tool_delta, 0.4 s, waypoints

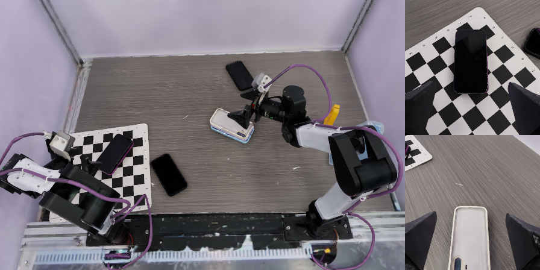R 83 792 571, -86 12 49, 49 -1 87, 89. L -387 802 395, 45 39 81, 88 -1 -48, 89. Camera 948, -3 86 50, 100 4 0

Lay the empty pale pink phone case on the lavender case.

R492498494502497503501 L498500500500499500501
